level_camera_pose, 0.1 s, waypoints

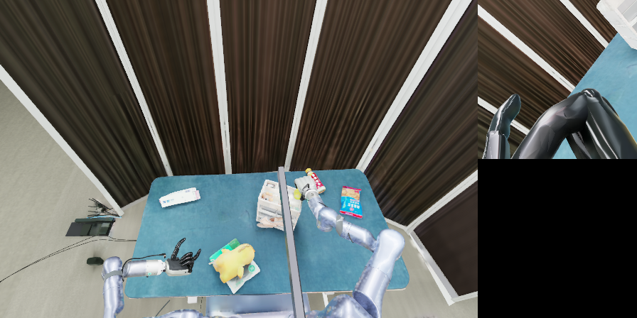R 274 1043 624, -27 96 5, -16 -10 98, 49, tips -18 90 119, -31 130 139, -33 83 83, -47 78 71, -63 78 62. L -228 1034 364, 34 2 94, 63 74 -24, 83, tips 18 77 131, 28 145 138, 35 82 82, 45 77 65, 61 80 55. Camera 1289, -2 78 63, 100 3 0
R569761406473596505484490598049t500500500i500500500m500500500r500500500l500500500 L443758341534502594563574476083t500500500i500500500m500500500r500500500l500500500

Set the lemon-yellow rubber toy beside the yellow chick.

R568749407473596506484489598000 L443759341534503594563574476081t500499501i500501500
